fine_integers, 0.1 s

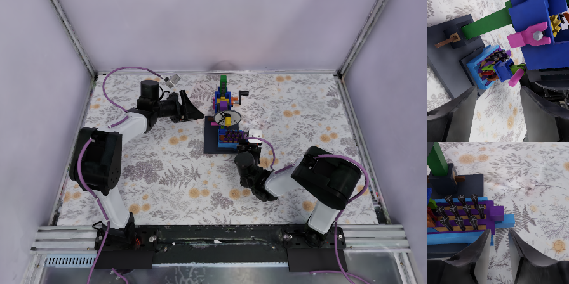R 321 -107 86, 98 -8 -17, -8 -100 2, 23. L 399 77 157, 40 -85 -36, -39 -51 77, 52. Camera -192 20 958, 51 0 -86, -1 -100 0
32114,-10681,8616,23508,-771,19824,2286,39889,7728,15678,19930,-1679,6862,5164

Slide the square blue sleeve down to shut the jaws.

32115,-10683,8618,23508,-772,19824,2316,39828,7903,16152,18186,-4499,8314,5178
